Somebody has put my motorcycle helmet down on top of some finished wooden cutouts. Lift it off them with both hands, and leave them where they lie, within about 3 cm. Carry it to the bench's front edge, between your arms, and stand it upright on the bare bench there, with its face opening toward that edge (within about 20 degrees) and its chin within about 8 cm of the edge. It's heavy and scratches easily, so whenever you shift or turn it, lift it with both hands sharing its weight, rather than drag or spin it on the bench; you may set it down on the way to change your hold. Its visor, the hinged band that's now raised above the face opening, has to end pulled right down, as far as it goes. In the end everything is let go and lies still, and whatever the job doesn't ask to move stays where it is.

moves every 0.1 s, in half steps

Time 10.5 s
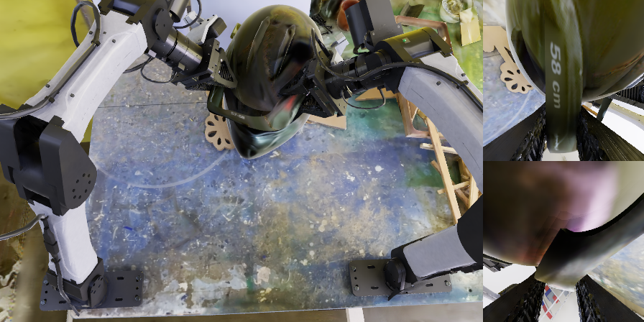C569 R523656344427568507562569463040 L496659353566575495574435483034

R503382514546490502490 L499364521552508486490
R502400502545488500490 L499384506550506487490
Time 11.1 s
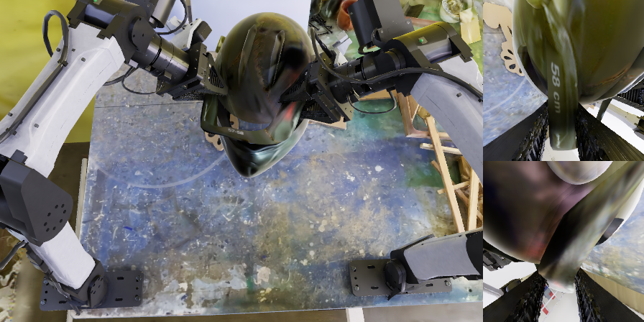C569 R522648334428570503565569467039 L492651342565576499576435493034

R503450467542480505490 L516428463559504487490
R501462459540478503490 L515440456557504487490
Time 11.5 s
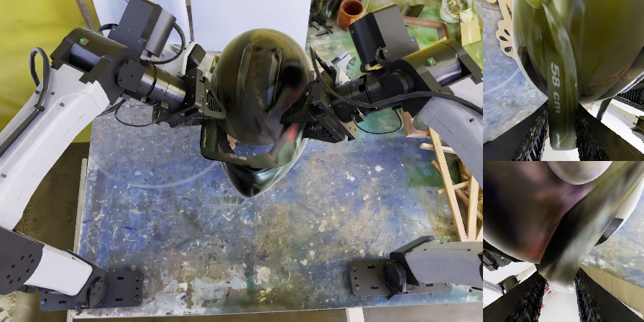C569 R522647324428570499567569471039 L492650330565576503576435498034

R501466475538482506490 L513444475556506492490
R499470461538480506490 L511448457554502492490
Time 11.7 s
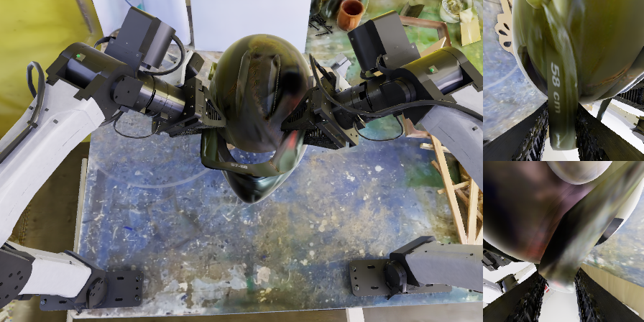C569 R522647320428570497568569474039 L492650325565576505576435500034

R499468476536484506490 L511444475554506492490
R498470474536484506490 L510448473552506492490
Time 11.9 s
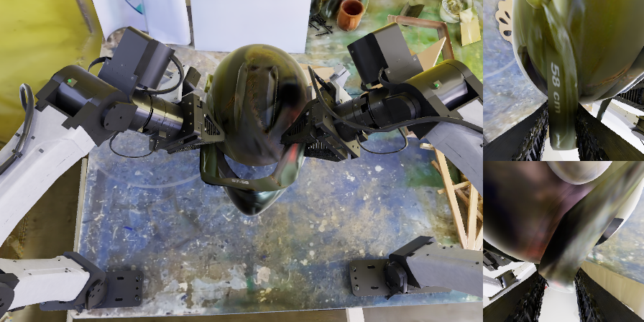C569 R522647316428569495568569476039 L491650320564576507576435502034

R498474472534482507490 L510454471550504493490
R497478460534480505490 L510458453550502493490
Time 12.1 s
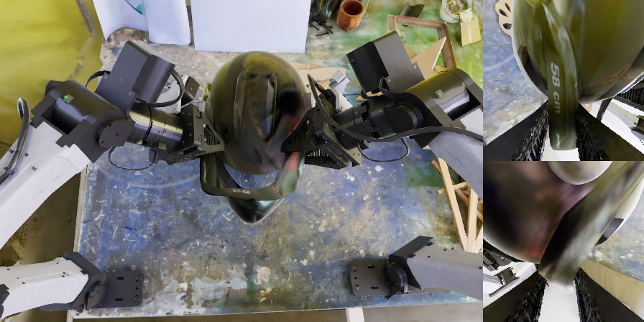C569 R522647311428569493569569478039 L491650314564576509576435504034

R497472476534484507490 L508452472550504493490
R497472476532484507490 L508456472548504493490
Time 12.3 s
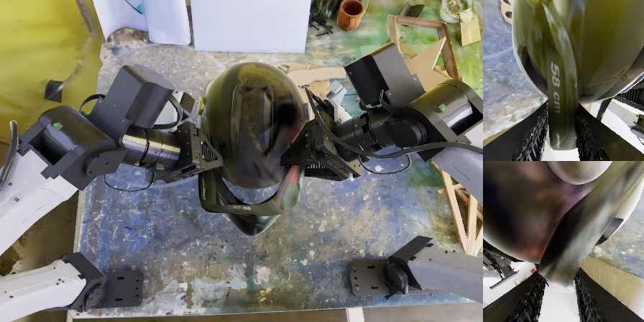C569 R521647306428569491569569481039 L490650308563576512576436507034

R495476470532482507490 L509460469546506494490
R494478456530480507490 L507464451544502494490
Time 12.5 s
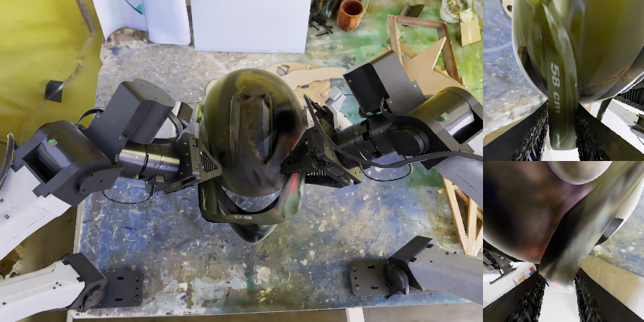C569 R521647302429569489570570483039 L490650303563577514576436509034

R496476474530484507490 L507462470544506494490
R495476470531484509490 L506466470544506496490
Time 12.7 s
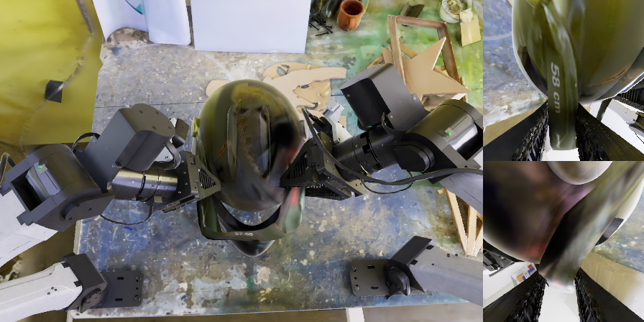C569 R521647297429569486570569485039 L490650297562577516576436511034

R492478465529482510490 L506470464542506497490
R491478453527480512490 L503474448540504497490
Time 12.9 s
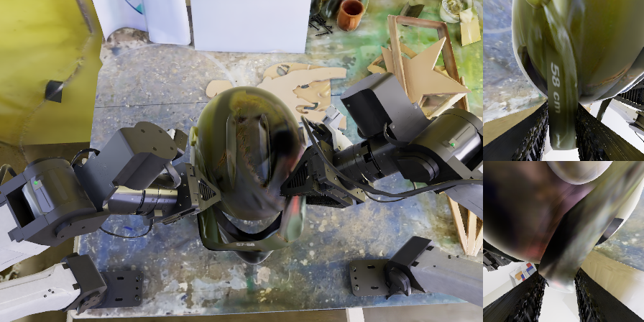C569 R521647294429569485571570487039 L490650294562577517576436512034

R488476445527478512490 L501476440538502497490
R483476444526476517490 L498480439537502500490
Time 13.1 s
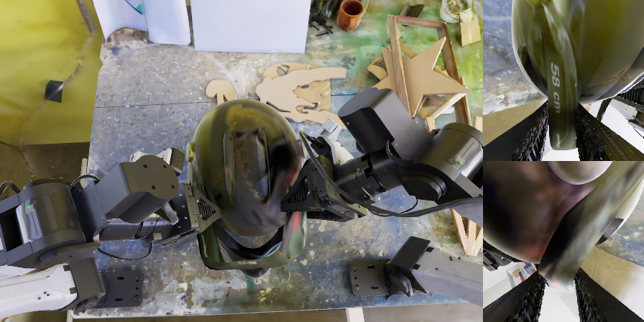C569 R521647287430569482571569490039 L490650285561576520575436515034

R484476465526480517490 L497478462537504502490
R483482477524482517490 L497490478537506502490
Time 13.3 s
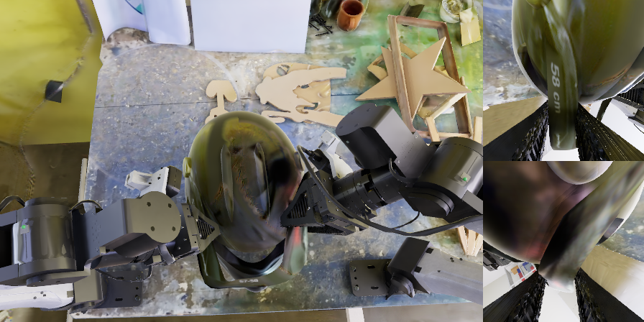C569 R521647282431569479572569492039 L490650280561577522575436518034

R482488486525482519490 L497498486537508502490
R482500494527486519490 L499510496537512502490
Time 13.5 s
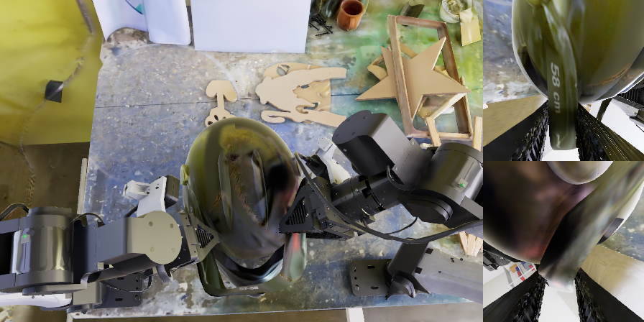C569 R520649280431569478572570494039 L490652277560577523575436519034

R484504502524488517490 L502514508538514504490
R486510511524490517490 L504520518538516504490
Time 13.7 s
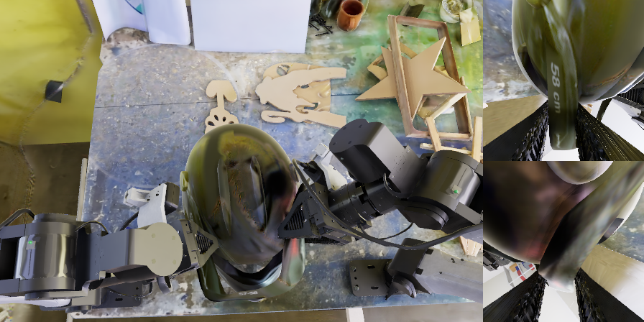C569 R520652279431569477572570494039 L489655276560577523575436520034

R487514513526490517490 L503526522538516504490
R487518513524490517490 L505528521538516504490
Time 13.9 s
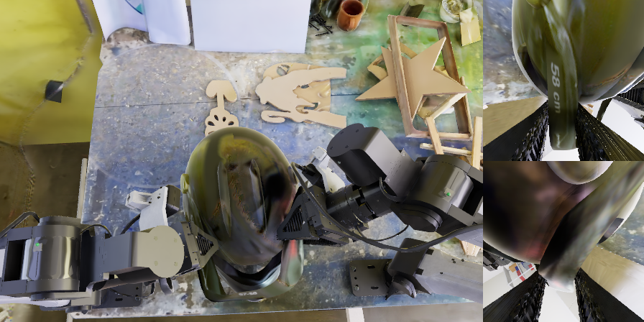C569 R520656279431569477571570494039 L489658276560577523575436520034

R487514513522490516490 L507524521535516502490
R489498513522492516490 L506510519535516502490
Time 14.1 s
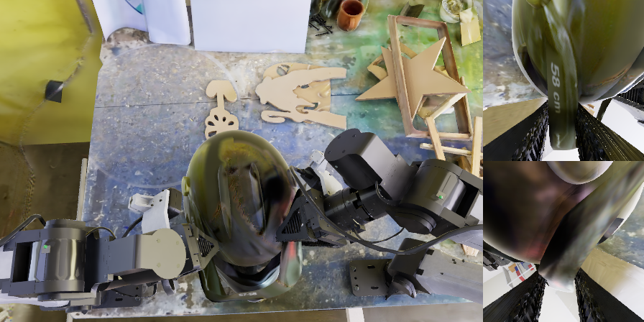C569 R520658279431569477571570494039 L489661276559577523575436520034

R488496511517492513490 L508502519531514501490
R490496510512494509490 L510502516527514502490
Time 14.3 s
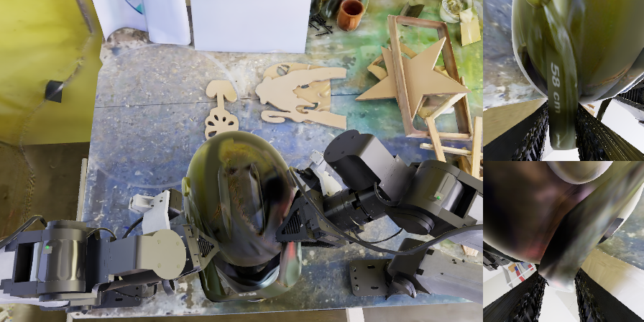C569 R520659279431569477571570494039 L489662276559577523575436520034

R492502510510496508490 L511504514525512501490
R492502508508496508490 L511504514523512501490
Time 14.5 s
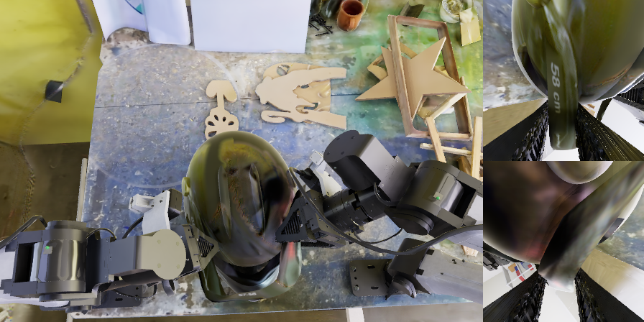C569 R520659279431569477571570494039 L489662276559577523575436519034

R493506506505496505490 L513508513521510501490
R493510506501498504490 L515510513516508500490
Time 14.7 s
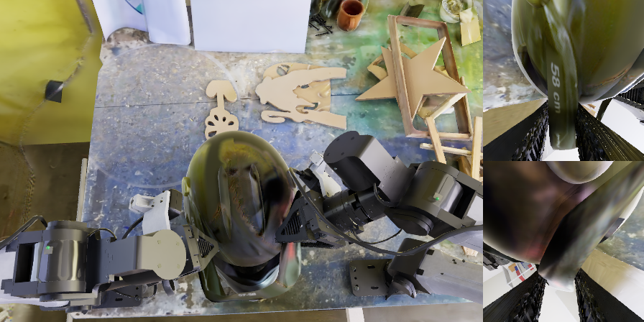C569 R520660279431568477571570494039 L489662276559577523575437519034

R495516503498498500490 L517514511514508499490
R497518503496500499490 L519516510512508499490
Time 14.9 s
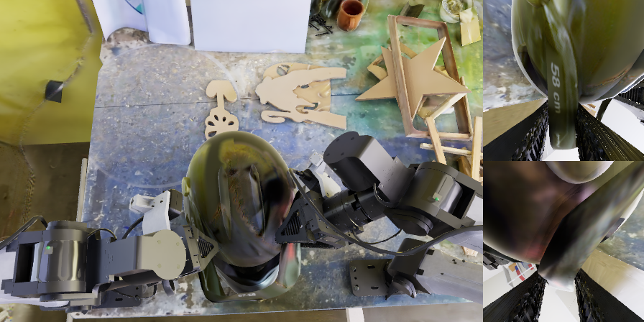C569 R520660279431568477571570494039 L489662276559577523575437519034

R497516505 L519514510512506499490
R495516505 L519512510512506499490
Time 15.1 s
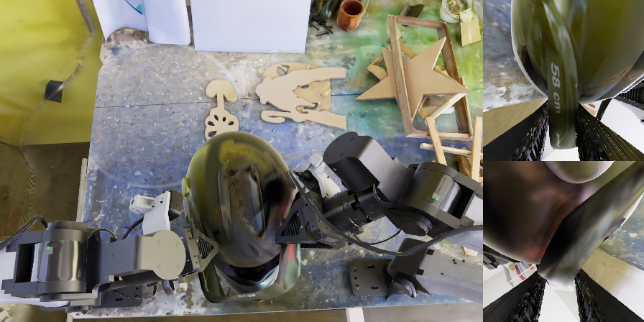C569 R520660279431568476571570494039 L489663276560577523575437518034

R495514507 L519512510512506499490
R495514507 L519512512512506499490
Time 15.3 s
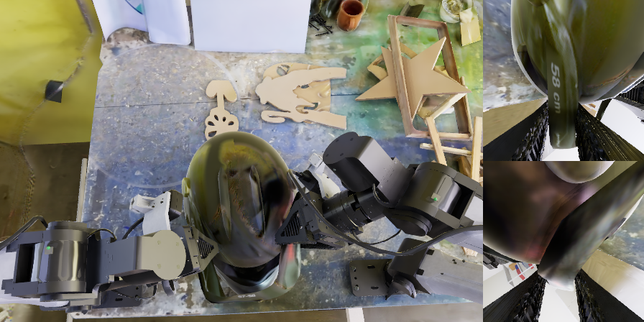C569 R520660279431568476571570495039 L489663275560577522575437518034

R495514507 L519512512512506499490
R496512509 L519510510512506499490
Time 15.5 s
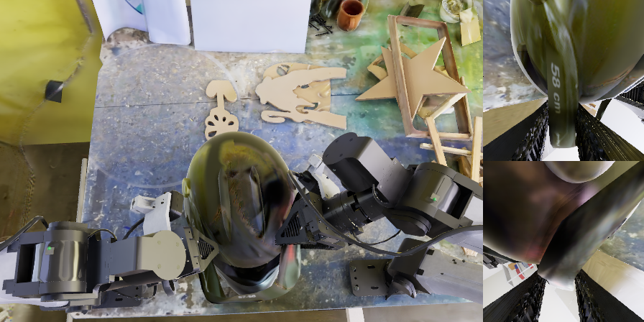C569 R520661278431568475571570495039 L489663275560577522575436518034

R496510509 L517506511512506497490
R496506509 L517502513512504497490
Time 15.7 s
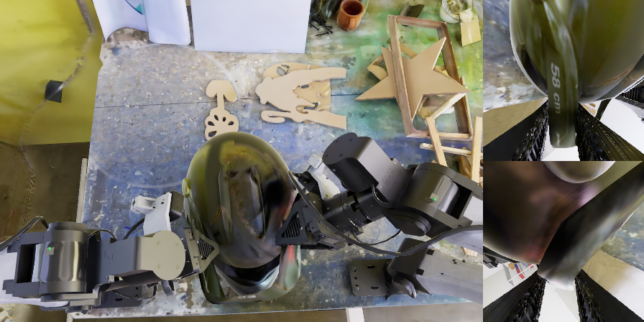C569 R520661278431568475571571495039 L489663275560577522575436517034

R496506509 L517500513512504497490
R496504509 L515500513512504497490
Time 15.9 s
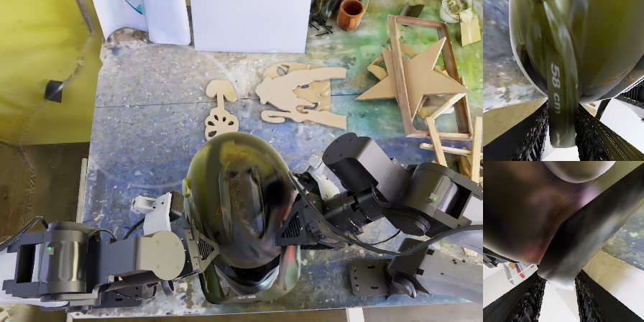C569 R520661278431567474571571495039 L489663275560577522575436517034

R496504509 L515500513512504497490
R496504511 L515500513512504497490
R496504511 L517500513512504497490
R496504511 L517500513512502497490
R496504511 L515500513512502497490
R496504511 L515500513512502497490
R496504511502504498522 L515500513512502497527
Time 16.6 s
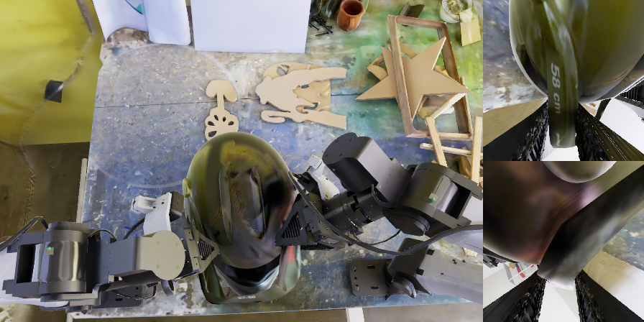C569 R520661278431567474570571495039 L489663275560577522575436517034

R496504511502504498522 L515500513512502497527
R496504511502504500520 L515500513512502497523
